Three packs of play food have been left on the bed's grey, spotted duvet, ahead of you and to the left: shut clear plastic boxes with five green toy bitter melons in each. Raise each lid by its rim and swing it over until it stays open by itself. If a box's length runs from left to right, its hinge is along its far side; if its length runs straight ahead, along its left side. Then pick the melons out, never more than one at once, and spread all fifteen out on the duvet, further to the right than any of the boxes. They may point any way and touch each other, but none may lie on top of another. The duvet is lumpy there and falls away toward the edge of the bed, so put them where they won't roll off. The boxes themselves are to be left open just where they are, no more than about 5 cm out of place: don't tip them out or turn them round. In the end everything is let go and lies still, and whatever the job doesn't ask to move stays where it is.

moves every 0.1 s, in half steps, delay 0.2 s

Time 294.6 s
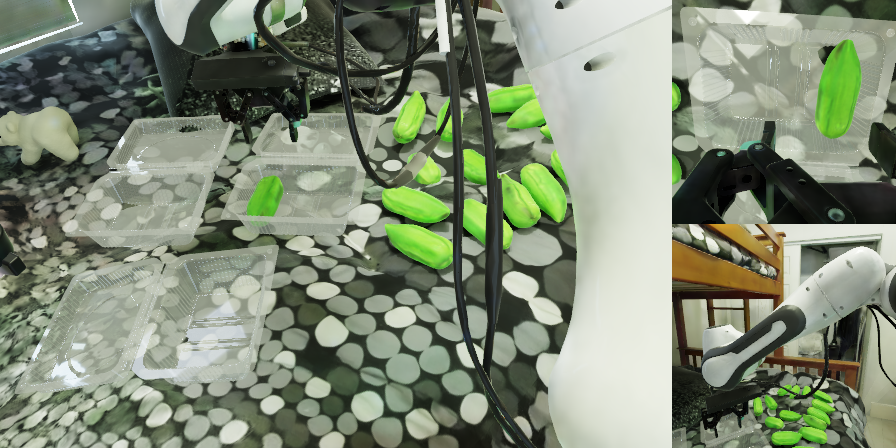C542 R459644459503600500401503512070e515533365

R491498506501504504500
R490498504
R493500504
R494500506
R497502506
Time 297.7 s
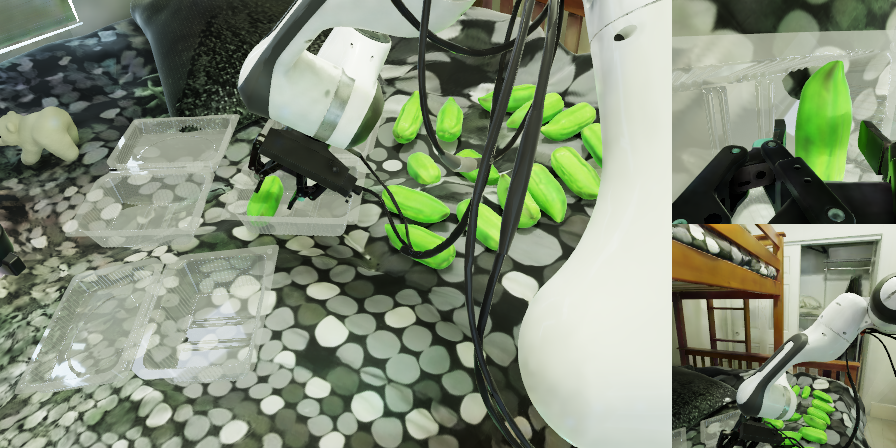C542 R454671457449585509416448517057e535542378

R480520525
R487512521
R490508518
R491508517
R493508515
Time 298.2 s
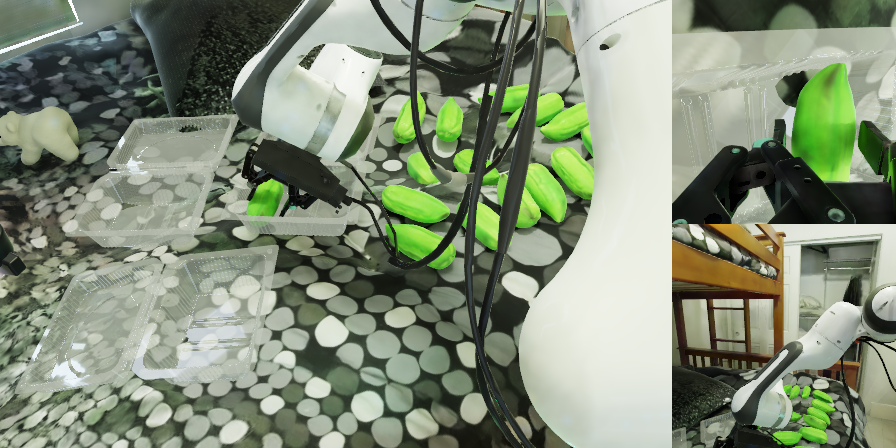C542 R450675458448585509417447518057e533547381

R491508514
R493508513
R496508510
R500506506
hold
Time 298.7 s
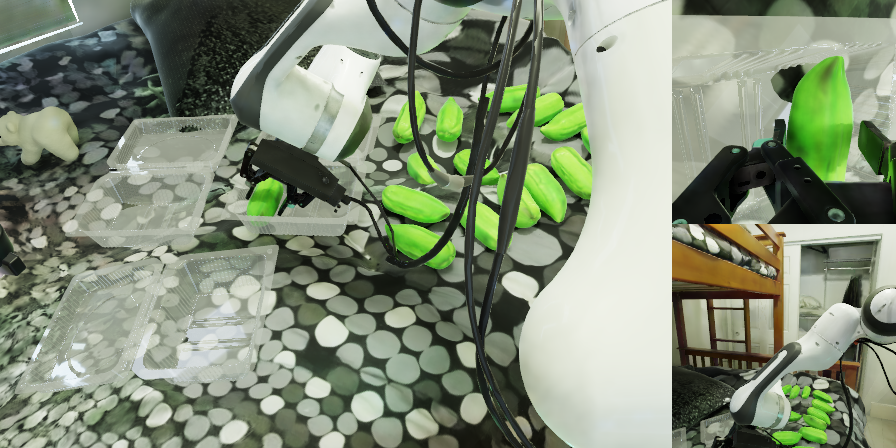C542 R449675460447584510417446516057e532548381

R501500499499498499460
R500498497499498499460
R501496496499498499460
R502498493497500500460
R503498494497500500460
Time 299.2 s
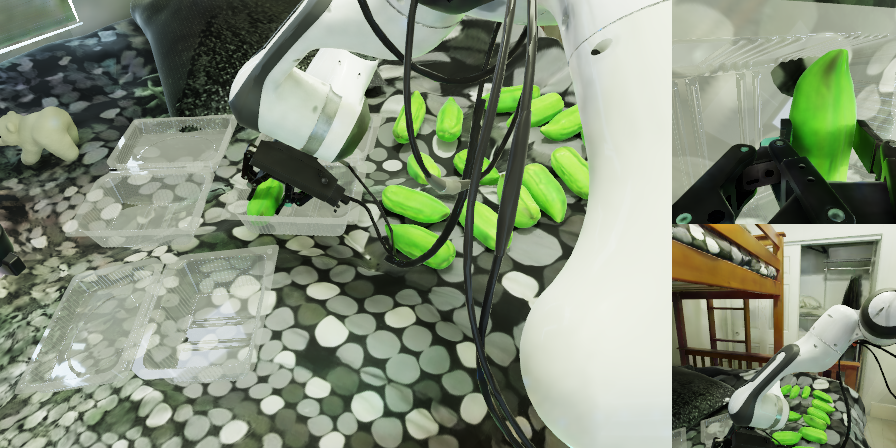C542 R449676461448585510417447515049e531549381

R503498494497500500460
R503498494
R503498494
R503498494
R503498494
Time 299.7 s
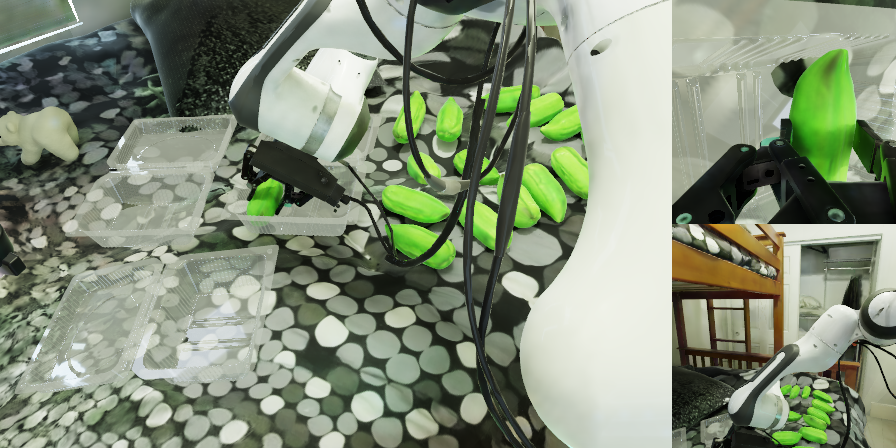C542 R449676461448585510417447515048e531549381

R502492493
R503488492
R502474493
R503462494
R504432496
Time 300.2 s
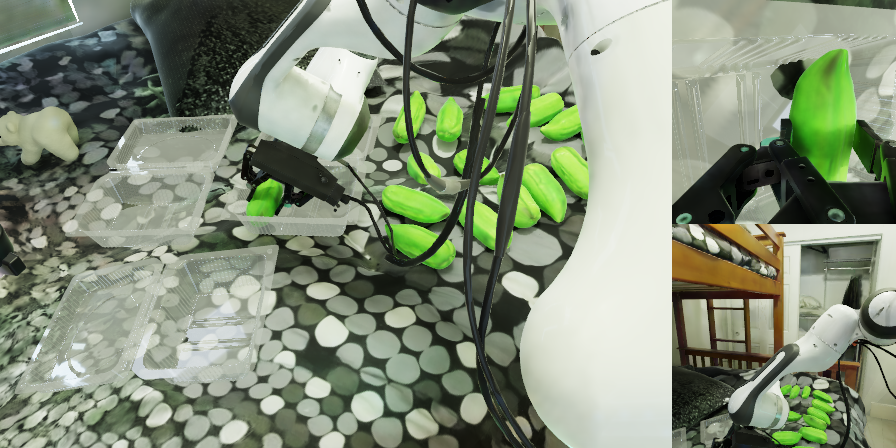C542 R449676460447585509417447515048e531548381

R506408494
R507388493
R510380490
R511412489
R514448486
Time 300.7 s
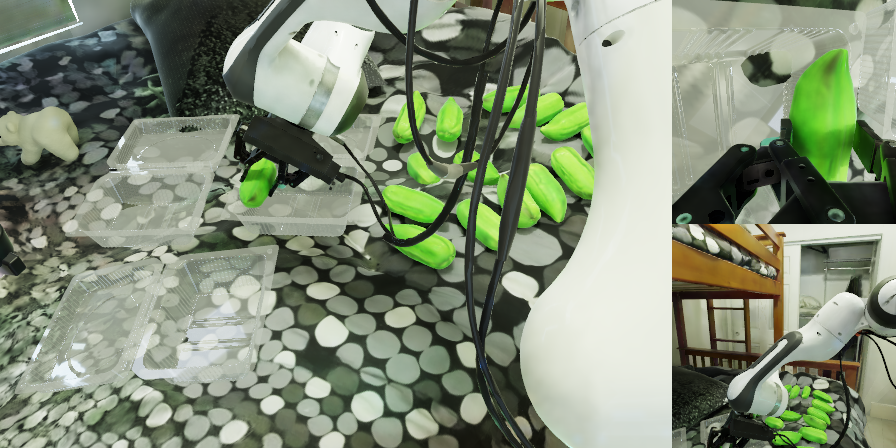C542 R447666461447584509417446514048e532543378

R514482486
R511500489
R510504493
R506498497
R504496501
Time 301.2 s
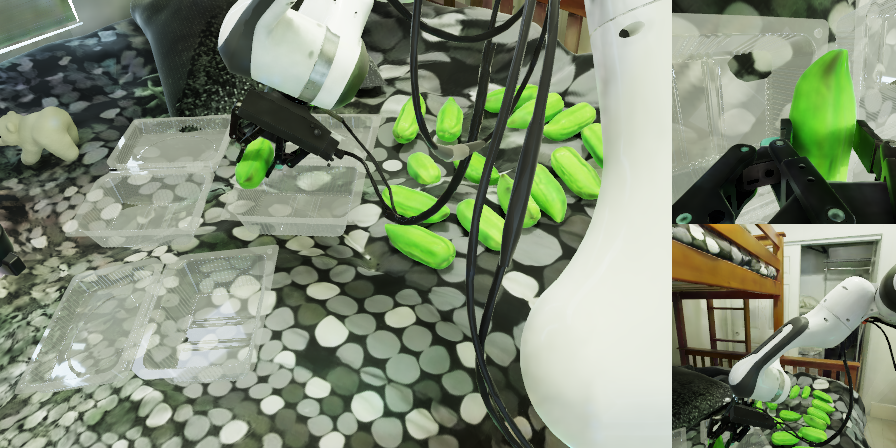C542 R448656460447585508417447515048e533535374

R501494501
R501494501
R499496501
hold
hold
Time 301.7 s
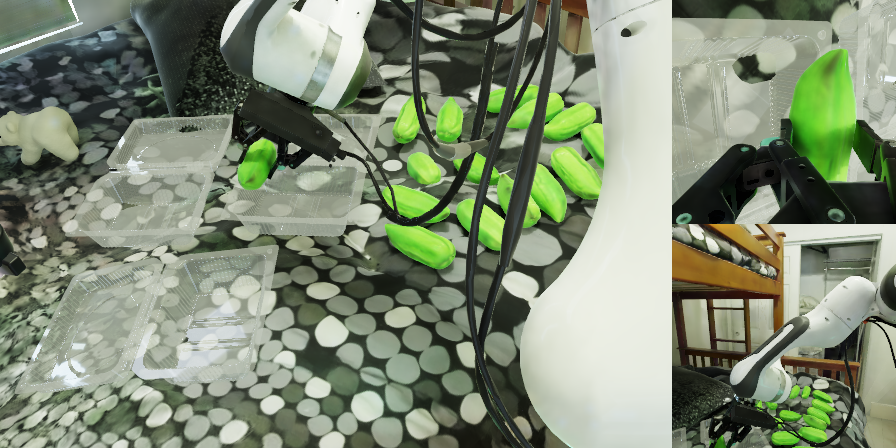C542 R449655459448585508417447516048e533535373

hold
hold
R523488503497510497490
R547476505493522496490
R573476504489534491490
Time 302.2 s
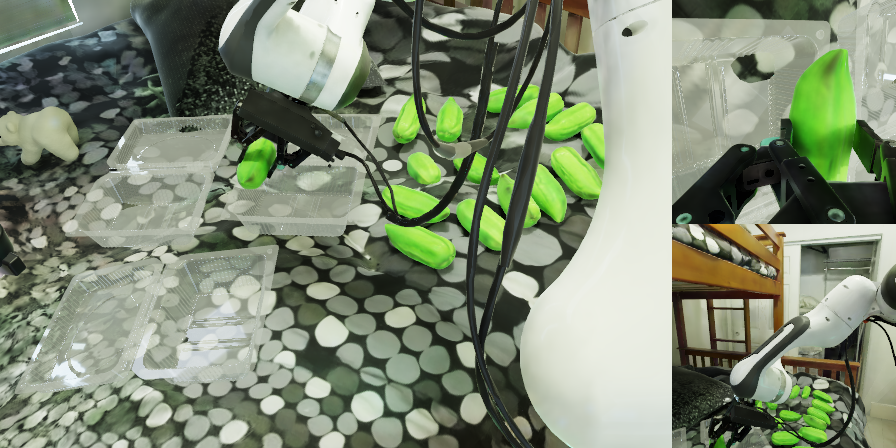C542 R449655460448585509417447516048e533534373

R592482503485542487490
R599488499483546486490
R598494494483548486490
R592496491483548486490
R592496491483548486490
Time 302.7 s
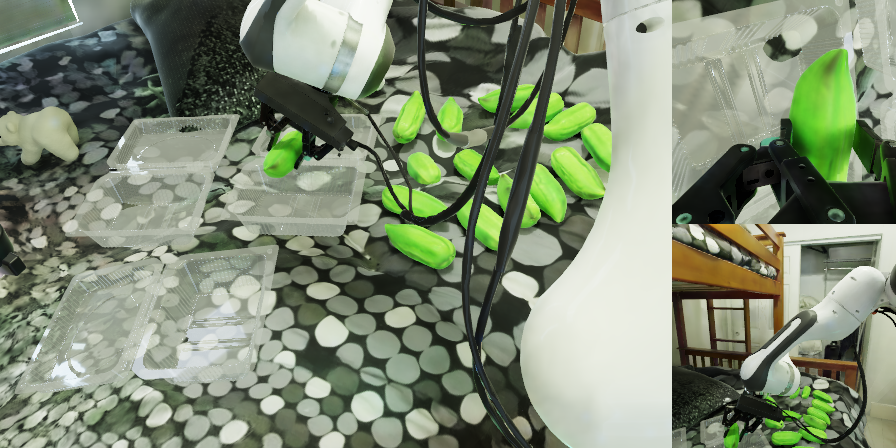C542 R463653462455588514421453540048e534529369

R591496493483548486490
R591494493482548484490
R591496493480546486490
R589496491479546484490
R589496491478546486490
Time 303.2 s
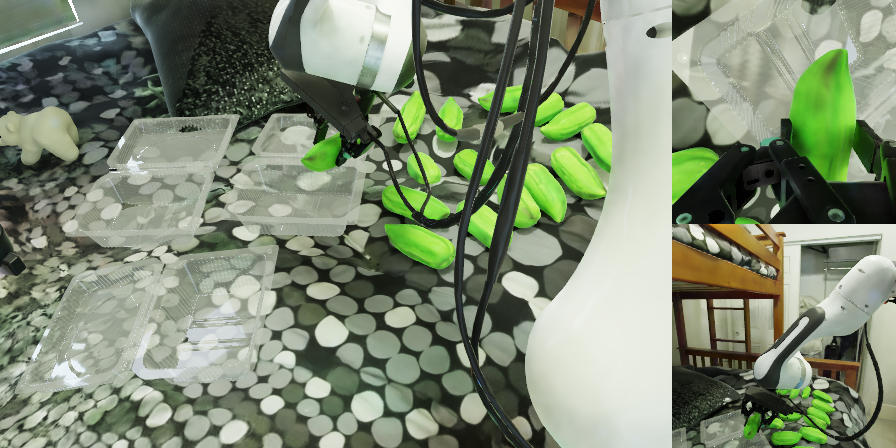C542 R482653462468593518436464568048e533523364

R588496490478546486490
R588496490478544486490
R586496491478544486490
R586496491478544486490
R585496493478546486490
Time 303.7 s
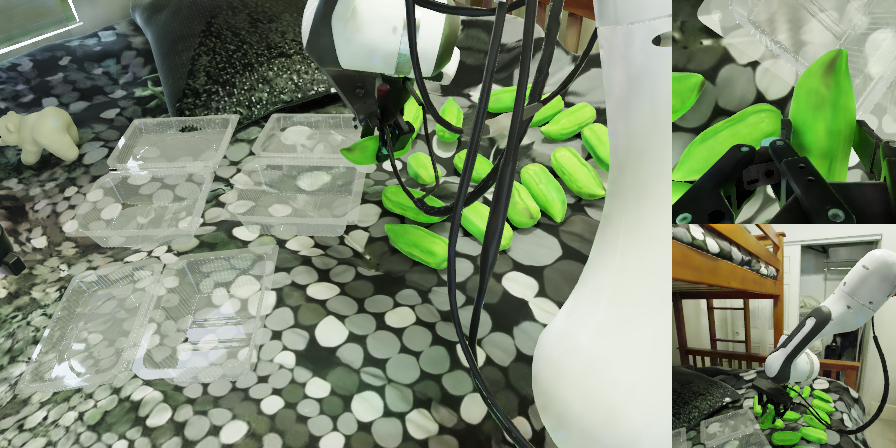C542 R500653463481597516460478589048e532521361

R585496496479546487490
R585498498479544487490
R579510501478544486490
R575522505479544484490
R558548511483532486490
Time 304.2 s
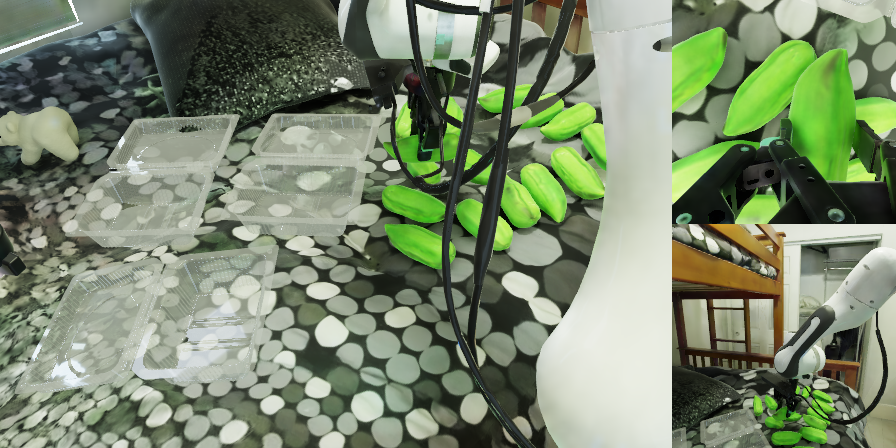C542 R519653461491599508489491599048e532521360

R542574515487518490490
R522584514492506491490
R508582517494500494490
R500568525
R493554530
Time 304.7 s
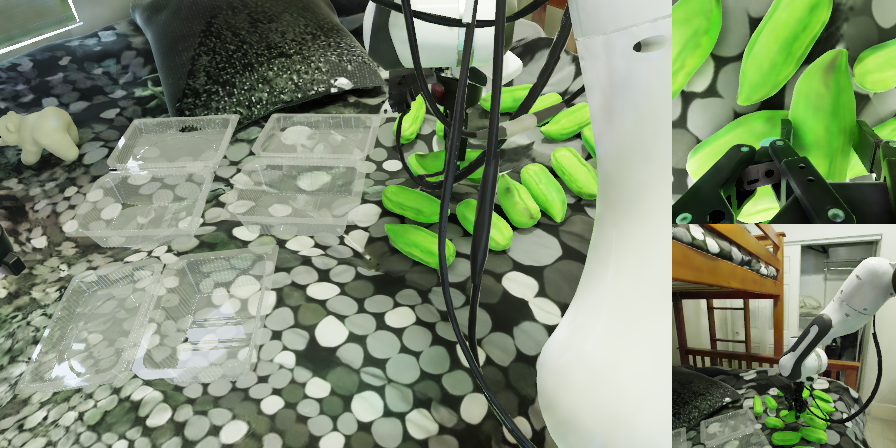C542 R530662459498600501507499600048e532524364

R490540530
R488532528
R487522527
R487516527
R488512525
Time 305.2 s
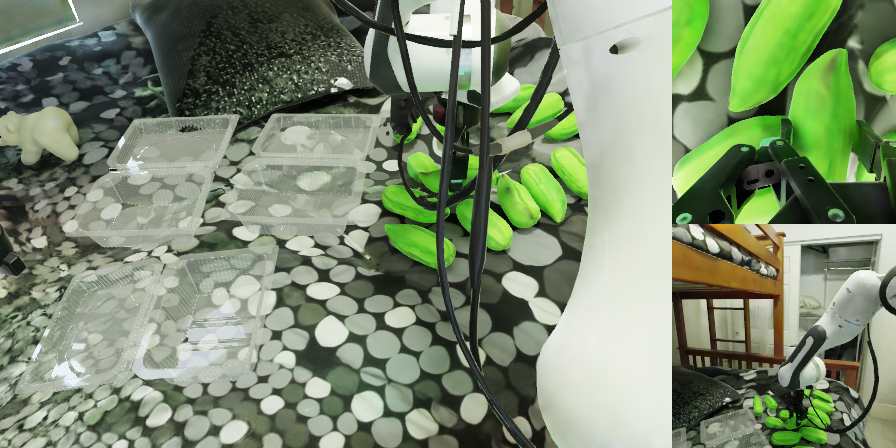C542 R531669459500600500508500600048e530529368

R487510524
R488510522500496503514
R488510522500496503511
R491510520500496503511
R496510513
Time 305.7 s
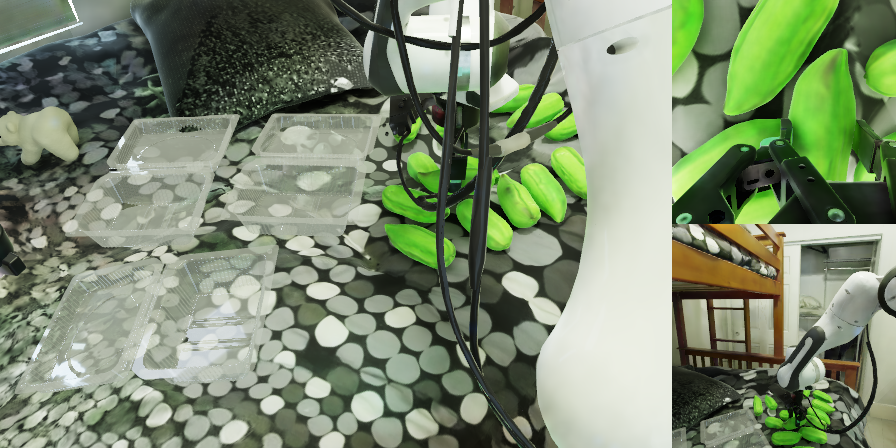C542 R530670460499600501508499600051e530530369

R497506506
hold
R499498496
R499496493
R499496493
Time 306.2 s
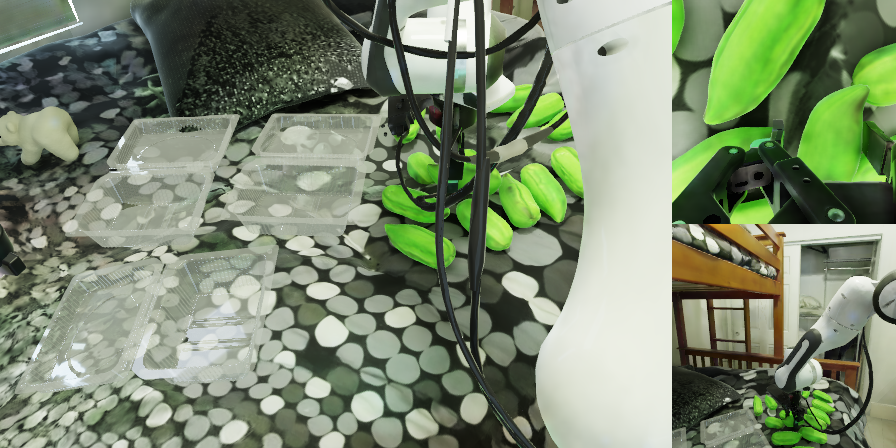C542 R529672463499600501506499600059e530532371

R499496493
R499496493
R500450494
R502404493
R503362494
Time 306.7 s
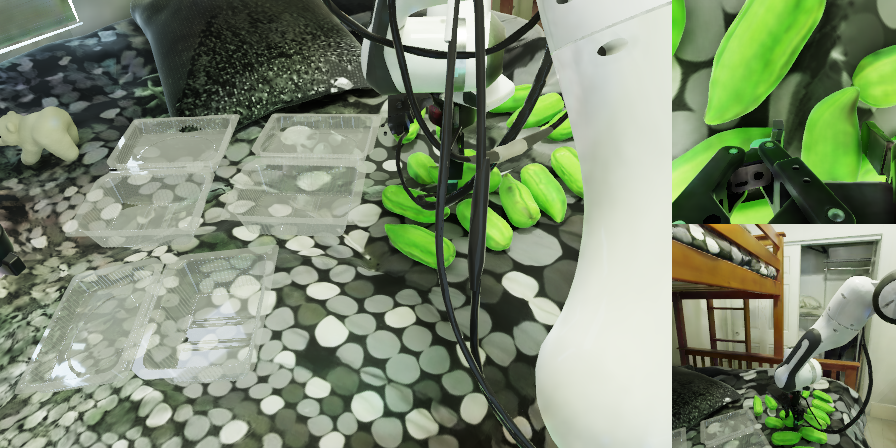C542 R529671463498600501506499600059e530531370

R504334493
R506326489501500496511
R507328485502502493511
R507382482502504493509
R507436482502504493500
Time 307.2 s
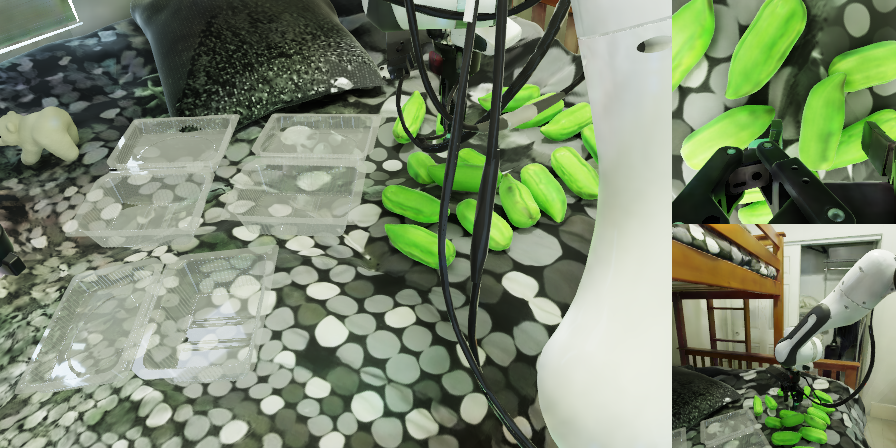C542 R528648464496600500504500600066e533522362

R509480483500506492500
R512506486500506492500
R510510487500506492500
R511506492500504492500
R507502496502504493500
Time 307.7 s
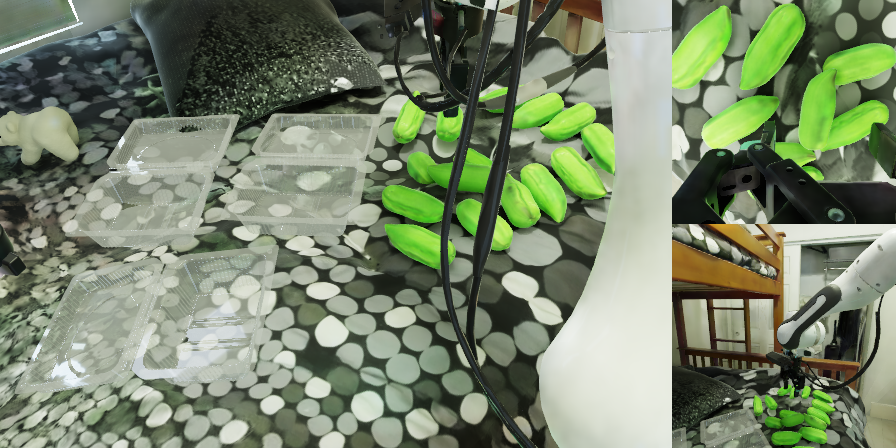C542 R528635463495600500504500600070e535516356

R506500500
hold
R501498504
R501498504
hold
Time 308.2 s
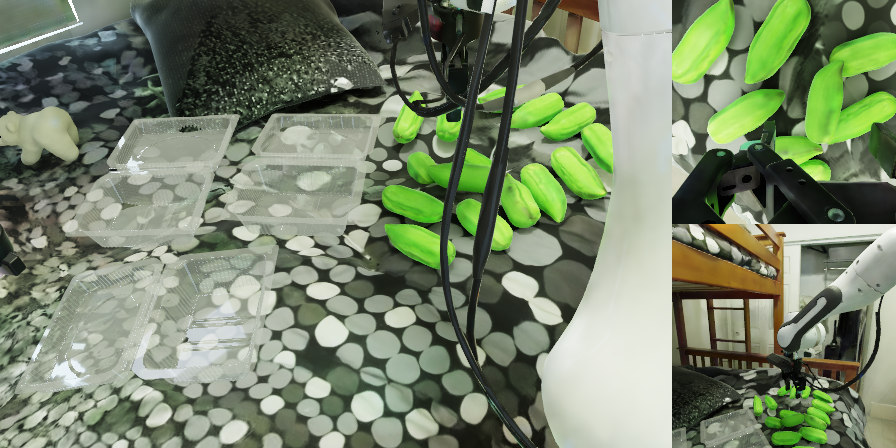C542 R529636461499600499507501600070e534516356

hold
hold
hold
hold
R503522506500504500493
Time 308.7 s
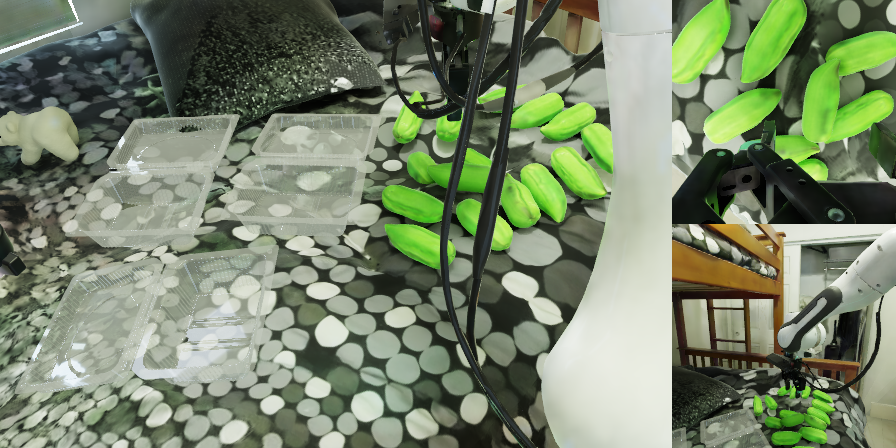C542 R530636462499600501507500600070e534516356

R507548513500510500493
R510570521499516499495
R511588528499520499500
R511598537500520500500
R511600543499522501500
R508598545499518501500
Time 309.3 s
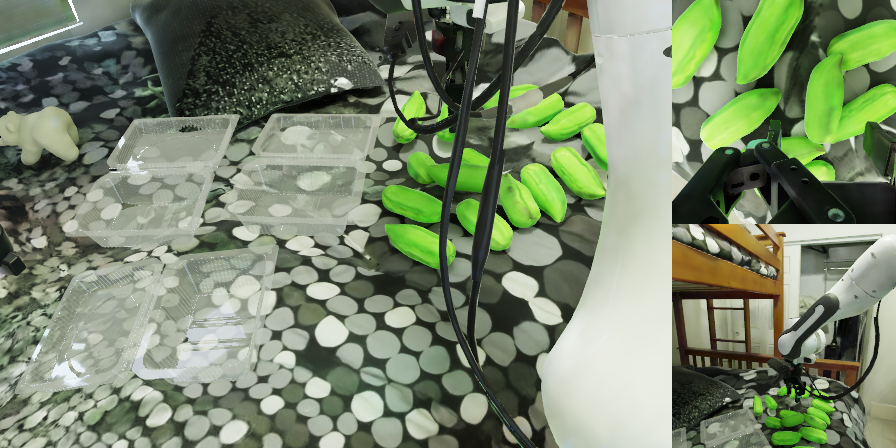C542 R531642462500600501512499599063e533518358

R506596547500514503500
R501596544500510503500
R498598538499506504500
R494600534499504504500
R493602530500504506500
